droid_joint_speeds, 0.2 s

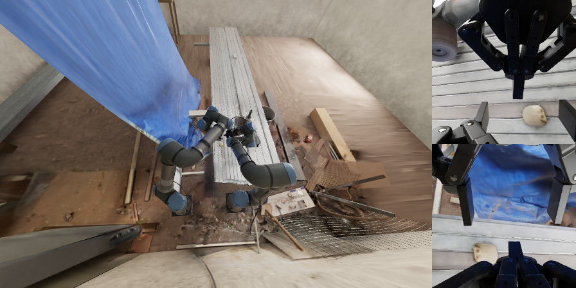R joints -85 -97 -114 -36 125 -84, 560 -167 585, 28 59 -76, 95 -3 32, 0. L joints -308 -61 64 52 108 -130, 550 -135 610, 23 -58 -78, -96 -1 -27, 75. Camera -118 -8 1564, 51 -6 -86, -5 -100 4

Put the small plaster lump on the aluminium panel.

[-0.12, 0.10, 0.06, -0.23, 0.05, -0.12, 0.54, 0.05, 0.00, -0.09, 0.24, 0.00, 0.58, 0.15]
